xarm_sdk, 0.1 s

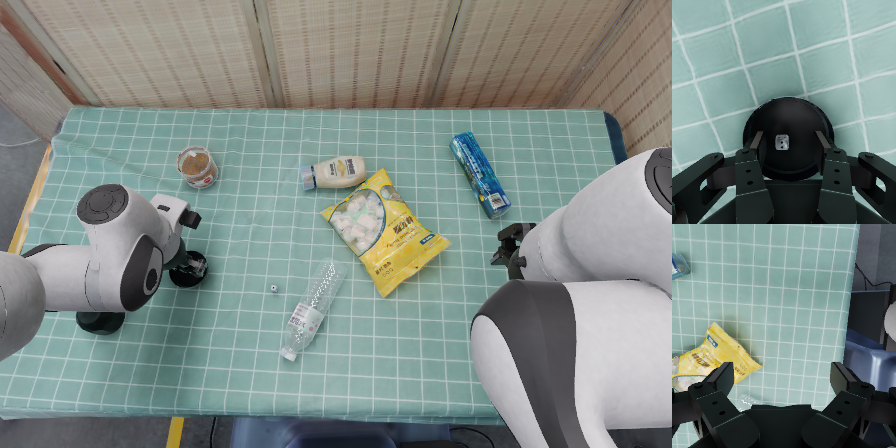R 330 -248 310, 1 0 -100, -100 2 -1, 85. L 475 295 28, 0 0 -100, -35 -94 0, 41. Camera 224 -23 860, 37 0 -93, -5 -100 -2
right.set_servo_cartesian([330.2, -248.4, 309.6, -179.2, 0.0, -91.1])
right.set_gripper_position(850)
left.set_servo_cartesian([474.7, 295.4, 27.9, -179.8, 0.0, -20.7])
left.set_gripper_position(414)

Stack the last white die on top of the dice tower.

left.set_servo_cartesian([475.9, 296.1, 28.5, -179.8, 0.1, -20.6])
left.set_gripper_position(416)
